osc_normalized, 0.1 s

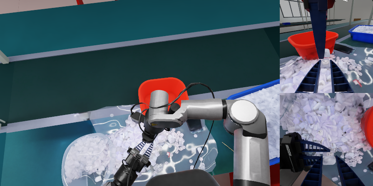R 327 -38 143, -9 9 -99, 70 -70 -13, 30. L 315 -31 105, 70 -71 -6, -71 -70 0, 21. Camera 120 49 1102, 42 -7 -91, -17 -99 0

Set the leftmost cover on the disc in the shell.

[0.000, 0.001, -0.022, 0.000, 0.000, 0.000, 0.53, 0.000, 0.000, 0.000, 0.000, 0.000, 0.000, 0.76]
